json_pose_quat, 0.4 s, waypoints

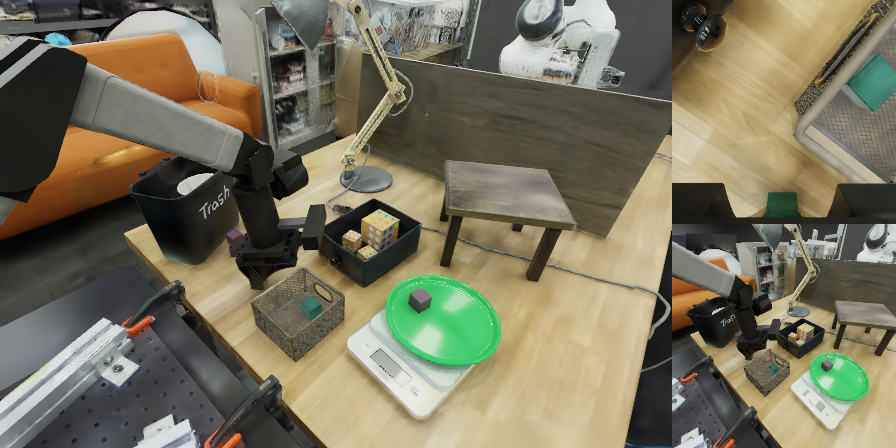R 443 6 20, 8 -12 -99, -83 -56 0, 22. Camera 188 -396 473, 62 52 -59, 64 -77 0
{"arm": {"position": [0.443, 0.006, 0.020], "rotation": [0.033, 0.881, -0.469, 0.063], "gripper": 0.022}}

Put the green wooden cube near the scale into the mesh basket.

{"arm": {"position": [0.441, -0.001, 0.093], "rotation": [0.020, 0.881, -0.464, 0.091], "gripper": 0.000}}
